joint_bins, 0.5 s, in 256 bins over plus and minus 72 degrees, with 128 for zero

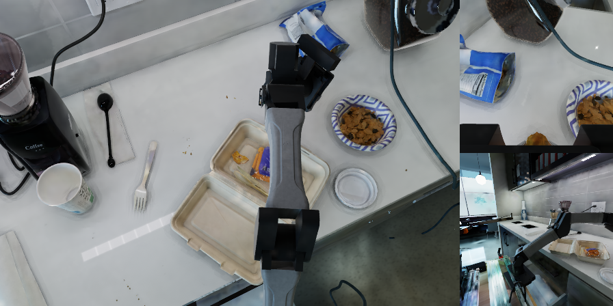R joints -31 148 146 -41 40 27, 489 -398 51, 16 -84 -52, -98 -21 5, 27. Camera 153 1 776, 37 -19 -91, -46 -89 0

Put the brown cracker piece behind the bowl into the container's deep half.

128 107 100 132 102 105 76
